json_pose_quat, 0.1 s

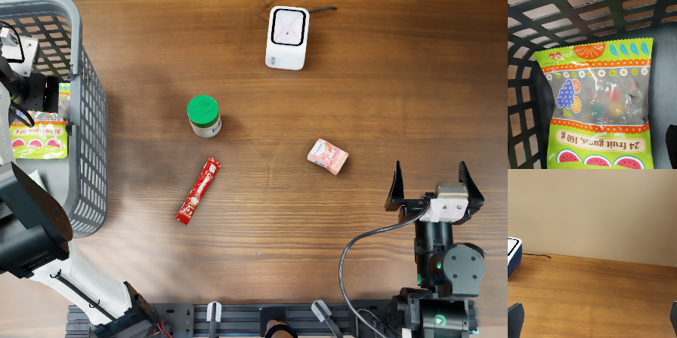R 244 -272 200, 100 -8 1, -8 -98 17, 101. L 428 475 146, 34 25 -91, -5 -96 -28, 99. Camera 30 29 904, 30 0 -95, -2 -100 -1
{"right": {"position": [0.244, -0.272, 0.200], "rotation": [0.088, 0.705, 0.030, 0.704], "gripper": 0.101}, "left": {"position": [0.428, 0.475, 0.146], "rotation": [0.134, -0.975, 0.047, -0.168], "gripper": 0.099}}

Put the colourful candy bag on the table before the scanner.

{"left": {"position": [0.427, 0.475, 0.122], "rotation": [0.129, -0.979, 0.053, -0.146], "gripper": 0.100}}
